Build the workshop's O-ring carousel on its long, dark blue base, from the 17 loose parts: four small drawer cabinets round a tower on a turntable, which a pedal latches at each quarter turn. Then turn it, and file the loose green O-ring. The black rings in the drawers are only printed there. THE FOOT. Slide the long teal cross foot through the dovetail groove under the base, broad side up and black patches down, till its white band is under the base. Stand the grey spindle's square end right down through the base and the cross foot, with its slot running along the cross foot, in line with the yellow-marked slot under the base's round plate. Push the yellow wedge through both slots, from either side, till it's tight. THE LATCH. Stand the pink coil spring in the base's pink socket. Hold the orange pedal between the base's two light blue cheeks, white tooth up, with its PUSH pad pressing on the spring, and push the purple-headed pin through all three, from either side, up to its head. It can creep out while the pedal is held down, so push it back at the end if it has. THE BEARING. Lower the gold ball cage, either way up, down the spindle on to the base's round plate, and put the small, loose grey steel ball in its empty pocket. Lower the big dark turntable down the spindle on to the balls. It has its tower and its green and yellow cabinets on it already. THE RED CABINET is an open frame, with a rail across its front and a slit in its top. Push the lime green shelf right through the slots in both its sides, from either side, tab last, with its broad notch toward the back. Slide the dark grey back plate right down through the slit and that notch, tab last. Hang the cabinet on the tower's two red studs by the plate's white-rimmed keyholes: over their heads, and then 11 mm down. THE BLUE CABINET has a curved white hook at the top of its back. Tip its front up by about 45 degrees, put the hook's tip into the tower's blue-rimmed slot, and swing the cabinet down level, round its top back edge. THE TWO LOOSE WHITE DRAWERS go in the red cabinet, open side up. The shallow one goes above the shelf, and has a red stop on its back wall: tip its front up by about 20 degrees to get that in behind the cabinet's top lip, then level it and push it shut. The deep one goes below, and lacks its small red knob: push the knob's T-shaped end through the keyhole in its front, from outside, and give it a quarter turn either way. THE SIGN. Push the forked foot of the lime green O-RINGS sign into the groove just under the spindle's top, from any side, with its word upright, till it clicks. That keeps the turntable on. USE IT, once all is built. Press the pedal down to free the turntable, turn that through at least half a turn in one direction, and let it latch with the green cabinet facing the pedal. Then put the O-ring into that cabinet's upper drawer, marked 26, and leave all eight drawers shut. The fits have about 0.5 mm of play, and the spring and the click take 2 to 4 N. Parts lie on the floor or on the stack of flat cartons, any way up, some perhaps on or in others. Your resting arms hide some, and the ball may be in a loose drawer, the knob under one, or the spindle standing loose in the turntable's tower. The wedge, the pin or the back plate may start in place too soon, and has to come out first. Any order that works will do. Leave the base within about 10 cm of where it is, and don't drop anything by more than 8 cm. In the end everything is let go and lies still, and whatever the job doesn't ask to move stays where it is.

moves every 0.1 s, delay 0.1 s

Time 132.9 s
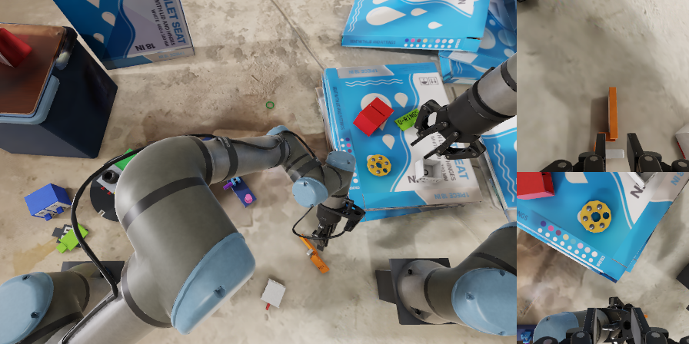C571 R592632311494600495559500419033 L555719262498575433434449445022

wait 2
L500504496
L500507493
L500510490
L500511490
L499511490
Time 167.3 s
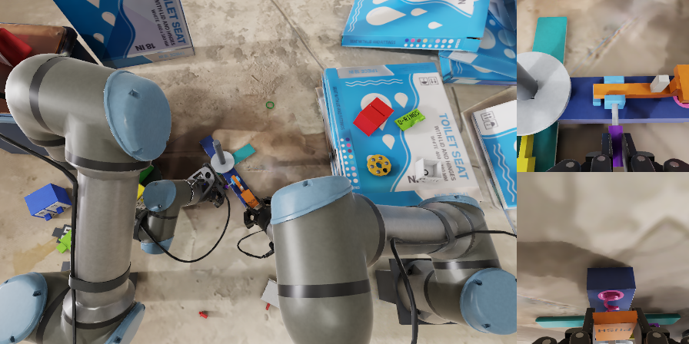C571 R496722301458571556419498441034 L472725313542586530558500419012

L503499502
L500500500
hold
hold
hold
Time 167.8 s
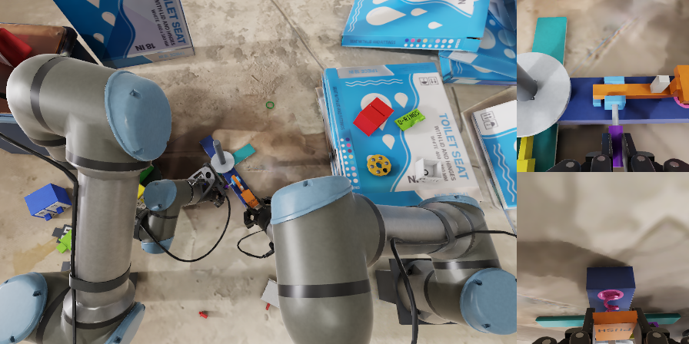C571 R497722301458571556419498441034 L473726313542586530558500418012

hold
R500500500
R499500501 L501499500
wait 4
L501500501
L502500501
L502500502
L502500501
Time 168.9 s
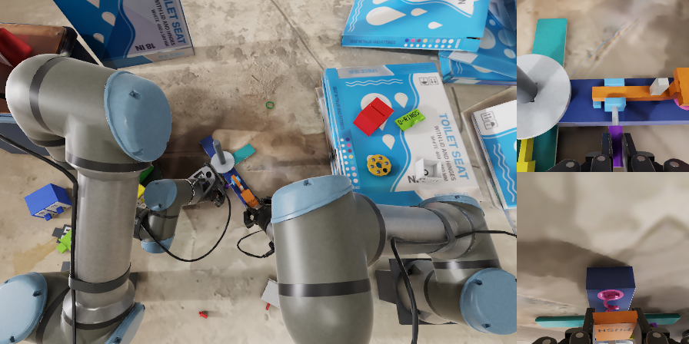C571 R496722301458571556419498441034 L473725314542586530558500418012

L502500502
L503500502
L502500502
hold
L501500501
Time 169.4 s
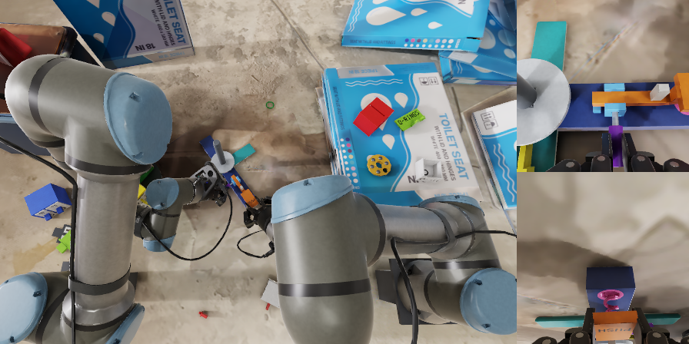C571 R496722301458571556419498441034 L474725314542586530558500418012

L502500501
L503500502
L502500502
L502500502
L502500501
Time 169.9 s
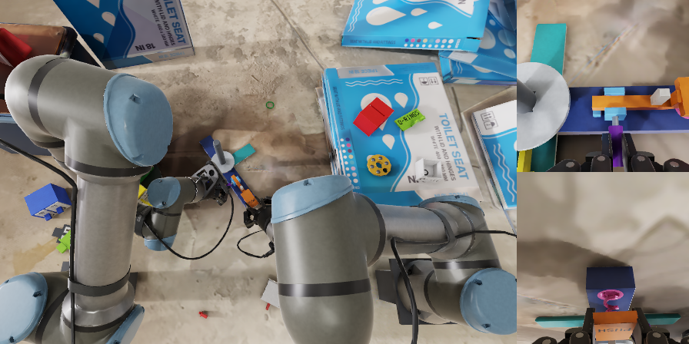C571 R496722301458571556419498441034 L475725315542586530558500418012

L502500501
L502500501
L502500501
L502500502
L502500502
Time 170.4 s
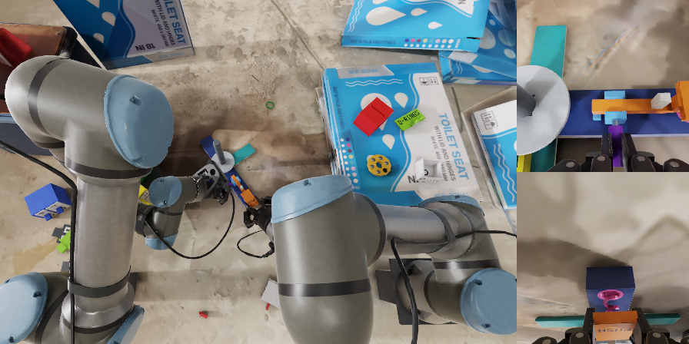C571 R496722301458571556419498441034 L476725316542586530558500418012

L502500502
L502500501
L502500501
L502500502
L502500501
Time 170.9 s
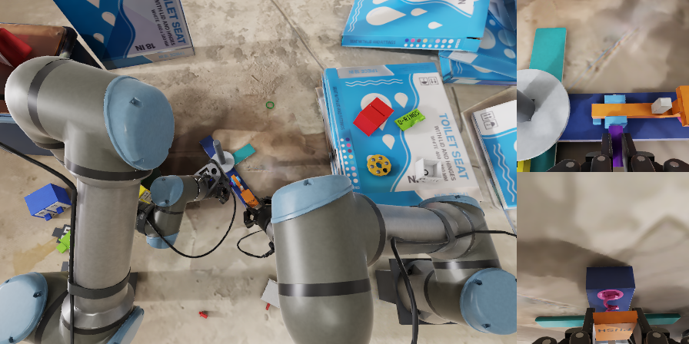C571 R496722301458571556419498441034 L477725316542586530558500418012

hold
L500500500
hold
L499499500
hold
R500500500501500500516
R501500500501500500516
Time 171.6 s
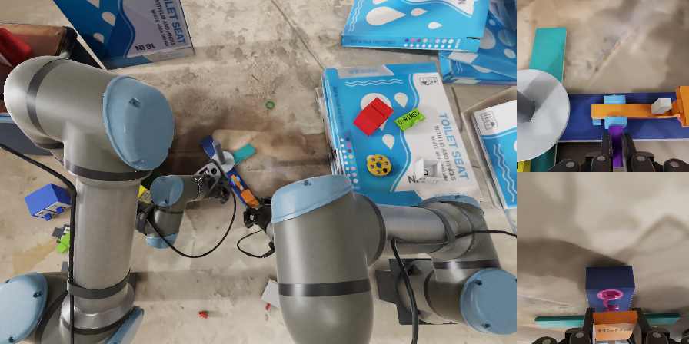C571 R496722301458571556419498441034 L477725316542586530558500418012

R501500500500500500516
R501501500500500500512
hold
hold
hold
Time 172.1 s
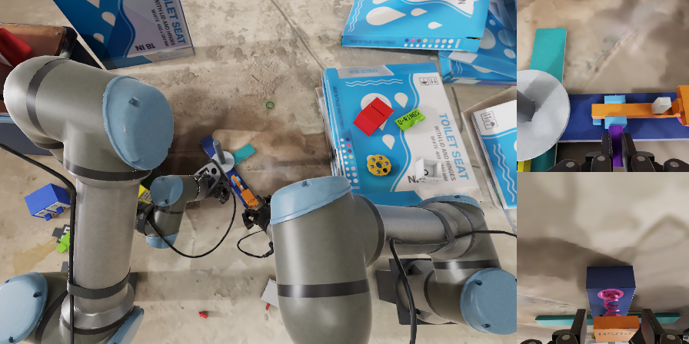C571 R496722301457571556419498441050 L477725316542586530558500418012

hold
L500500500500500500516
L500500500500500500516
L500500500500500500516
L500499500500500500507
